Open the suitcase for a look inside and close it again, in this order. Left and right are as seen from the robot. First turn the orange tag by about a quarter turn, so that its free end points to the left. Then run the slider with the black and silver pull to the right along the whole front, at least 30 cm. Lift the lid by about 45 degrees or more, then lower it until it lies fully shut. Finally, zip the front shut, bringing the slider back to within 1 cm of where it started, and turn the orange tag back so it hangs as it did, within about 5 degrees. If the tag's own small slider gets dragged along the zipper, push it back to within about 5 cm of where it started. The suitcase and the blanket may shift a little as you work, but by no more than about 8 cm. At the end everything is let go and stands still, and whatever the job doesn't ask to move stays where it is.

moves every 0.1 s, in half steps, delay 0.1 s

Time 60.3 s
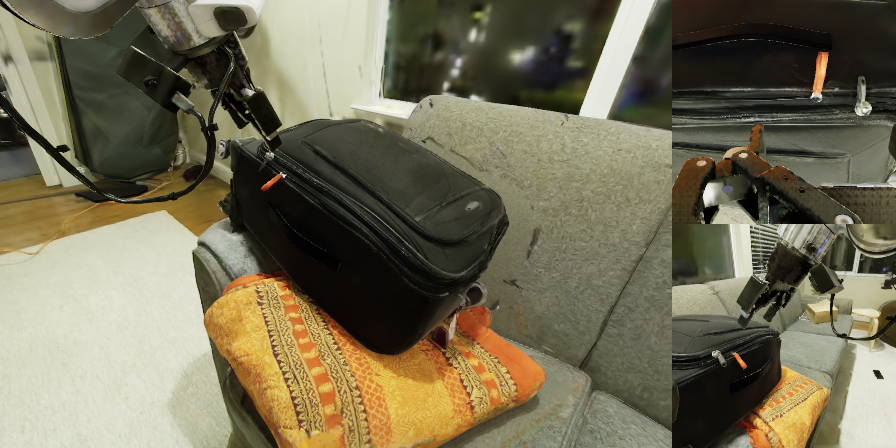C528 R471536384527584547432482571089e403418280

R503502508
R503500508
R504500507
R504498505
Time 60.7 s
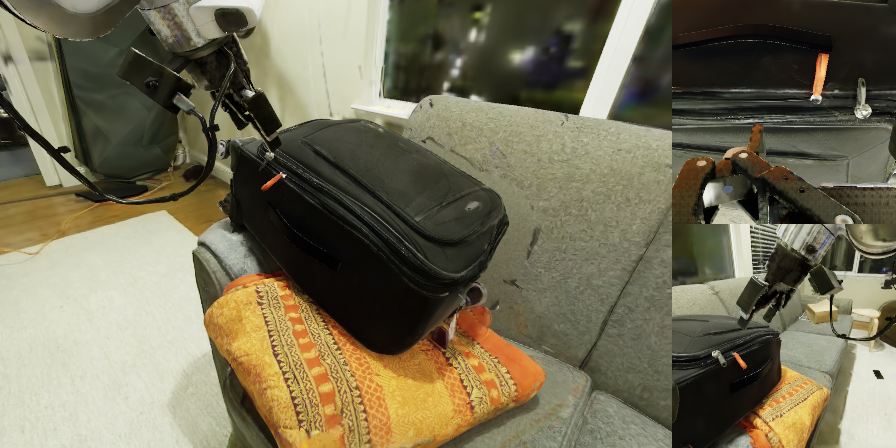C528 R471536385527584547432482571089e403418281

R503498503
hold
hold
hold
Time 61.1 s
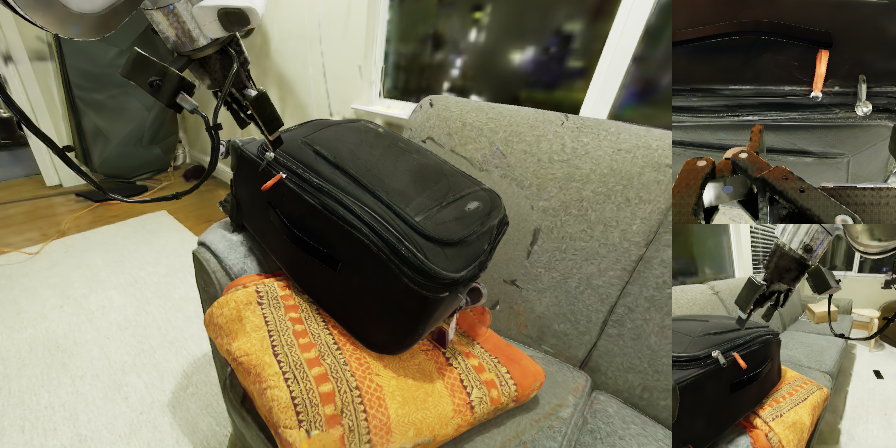C528 R471536385527584547432482571089e403418281

hold
hold
hold
hold
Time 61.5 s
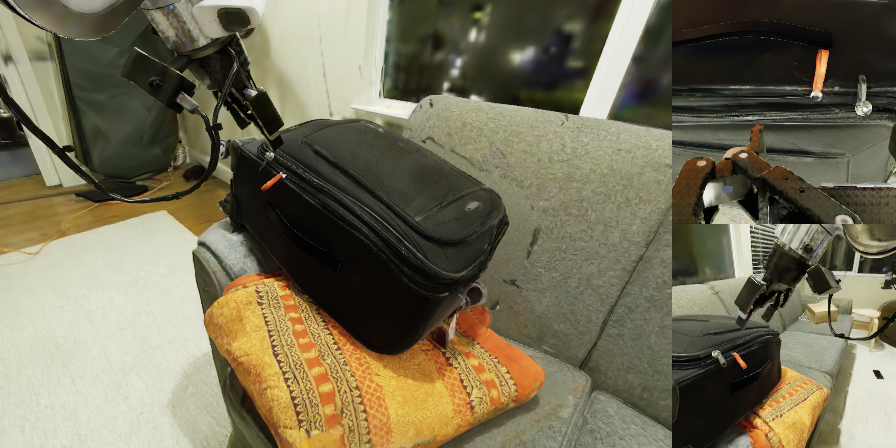C528 R471536385527584547432482571089e403418281

hold
hold
hold
hold
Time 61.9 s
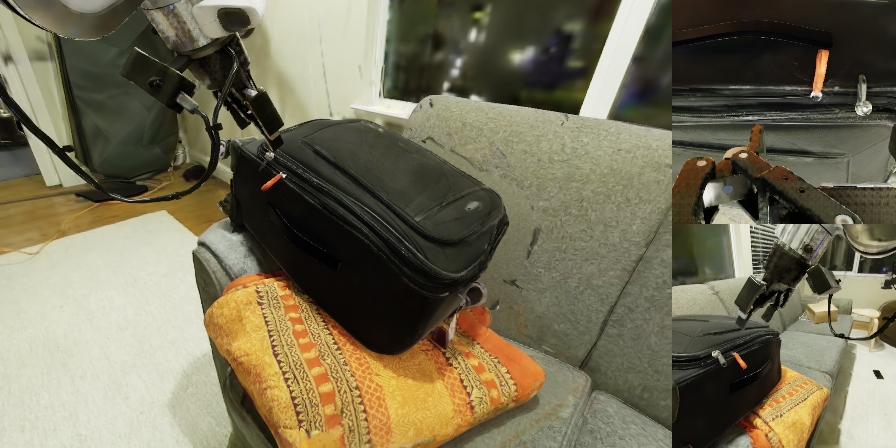C528 R471536385527584547432482571089e403418281

hold
hold
hold
hold
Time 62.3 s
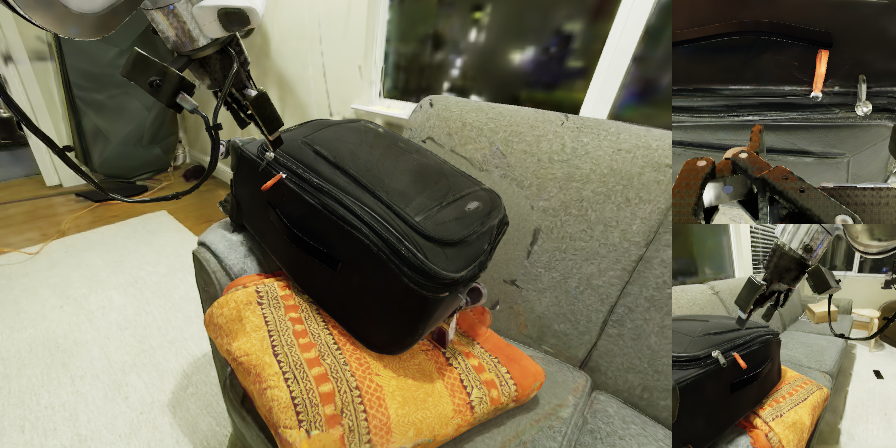C528 R471536385527584547432482571089e403418281

done
